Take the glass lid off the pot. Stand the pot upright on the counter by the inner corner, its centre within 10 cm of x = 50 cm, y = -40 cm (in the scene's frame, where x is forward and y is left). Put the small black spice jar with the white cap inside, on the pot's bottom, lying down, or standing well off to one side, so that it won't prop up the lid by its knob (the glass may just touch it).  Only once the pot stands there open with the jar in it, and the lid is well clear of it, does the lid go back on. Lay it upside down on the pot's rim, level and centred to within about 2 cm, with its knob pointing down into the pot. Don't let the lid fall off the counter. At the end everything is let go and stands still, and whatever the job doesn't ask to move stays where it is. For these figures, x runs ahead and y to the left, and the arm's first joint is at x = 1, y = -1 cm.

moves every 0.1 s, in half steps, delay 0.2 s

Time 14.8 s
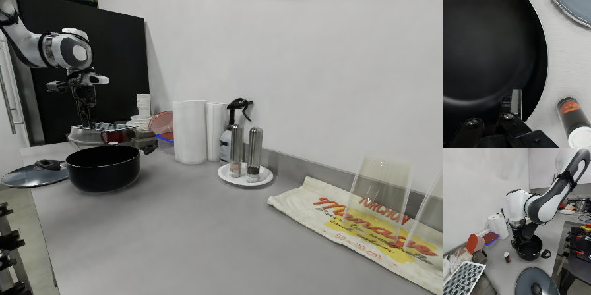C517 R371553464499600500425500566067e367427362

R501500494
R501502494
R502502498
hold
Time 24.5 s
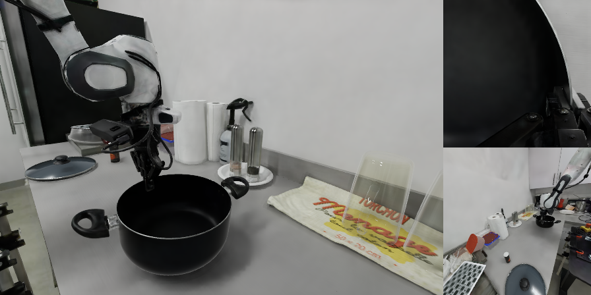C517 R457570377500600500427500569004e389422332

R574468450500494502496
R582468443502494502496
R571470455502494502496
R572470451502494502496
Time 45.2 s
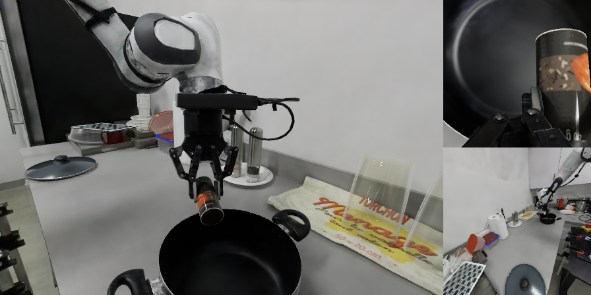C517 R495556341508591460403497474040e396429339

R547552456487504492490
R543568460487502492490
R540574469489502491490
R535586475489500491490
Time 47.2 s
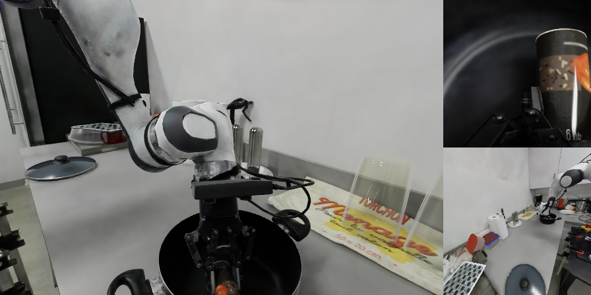C517 R504589323511581442403497477040e413455350

R513522508507500495490
R513516508507500495490
R511512509507500495518
R511508509505500495518
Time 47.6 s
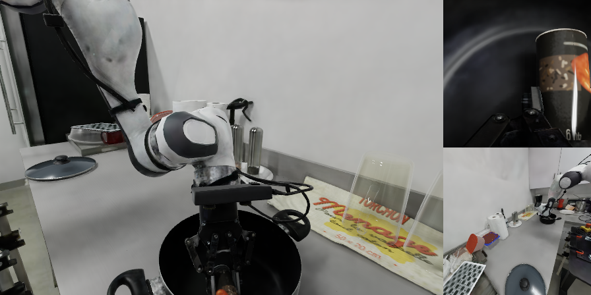C517 R504592323512580442403497477040e414456351

R511508511505500495518
R507508509506500497512
R505508505
R500506502
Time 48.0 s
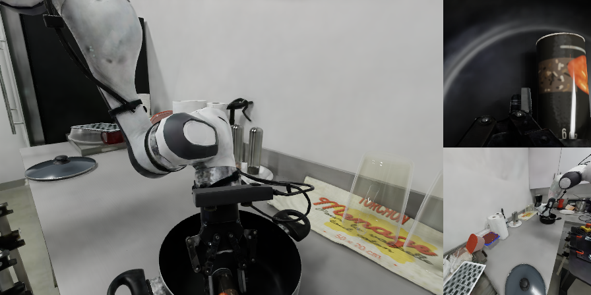C517 R506592323513581443403499477056e414457350

hold
hold
hold
hold
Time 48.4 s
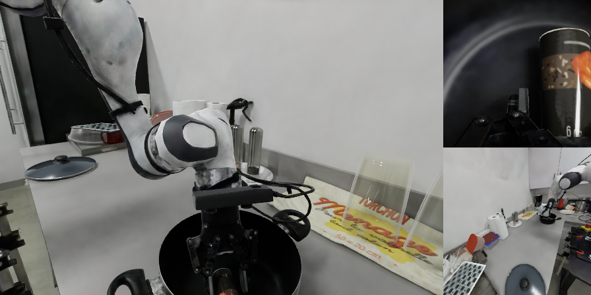C517 R506593324513582444403500477058e414457350

hold
hold
hold
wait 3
R493462525500500500512
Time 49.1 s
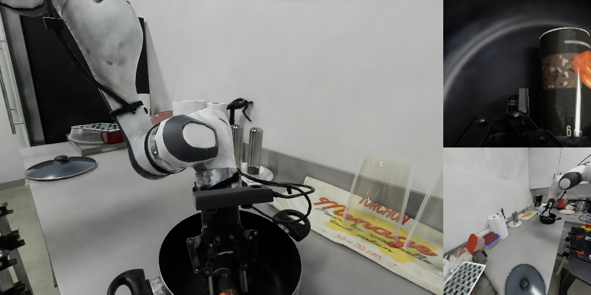C517 R506593324513582444403500477058e414457351

R488426550500502500512
R481390573500502500510
R471364586
R461354590
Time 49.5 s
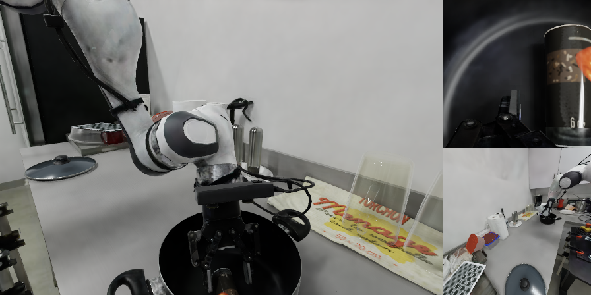C517 R507590327514582445403501476070e413455351

R454354584
R450360579499502504518
R447364573499502504518
R453404546499502504515
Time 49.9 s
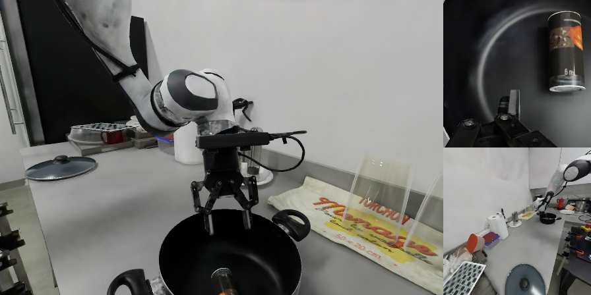C517 R506571341515582445403502476071e405445352

R462442521499502504506
R470476500
R474494487
R476498489
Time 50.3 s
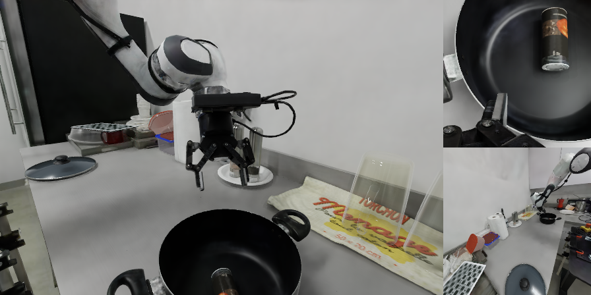C517 R503557350515582445403502476087e399438352

R479496491
R483494494
R488490498
R492490501
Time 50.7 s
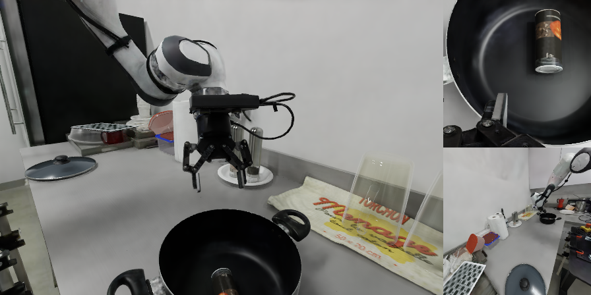C517 R501557349514582444403500477087e398438352

R494492503
R498496502
hold
hold
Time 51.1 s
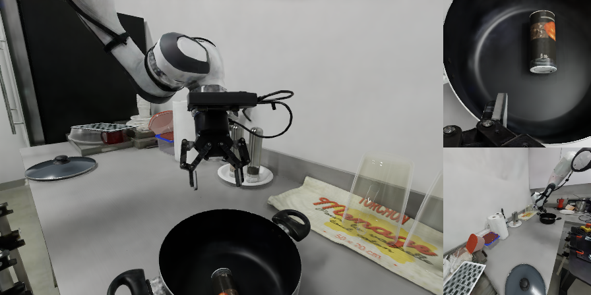C517 R500556349513582444403500477087e397436351

R502502498
R504502498
R504502499
R504502499
R504502501
R504502501
R504502501
R504502501
R504502499
R504502499
R504502499
R504502499
R495508527502498500500e499504506
R467526603508488501500e488504520
R416550712516476502500e473506538
R420546694516478502500e476504533
R359558768523470505500e461504545
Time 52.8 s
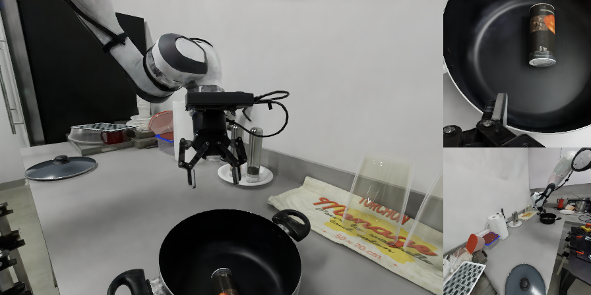C517 R498557355514583446403500474087e396436353

R394542685519480504500e474502530
R317550757527470509500e456498538
R362534681521478509500e469496524
R260538756530468514500e448494535
